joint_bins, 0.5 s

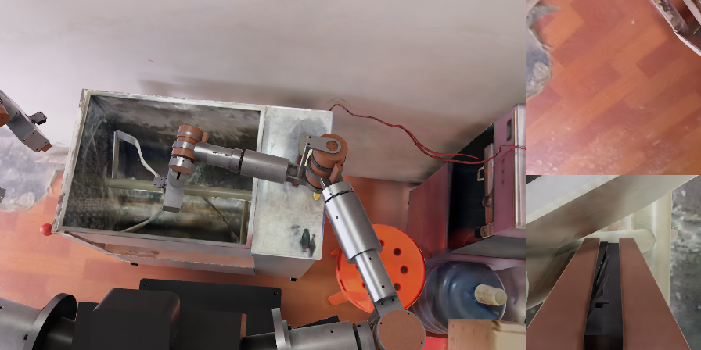R joints -12 100 9 -60 74 78 -6, 363 92 -50, 5 24 -97, 100 -5 4, 0. L joints -127 -58 110 -115 -55 130 -10, 464 456 30, 0 0 -100, -68 -73 0, 72. Camera 34 -179 1265, 28 2 -96, 7 -100 0

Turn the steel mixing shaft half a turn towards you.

120 129 130 117 120 130 137 0 128 128 128 128 128 128 128 255
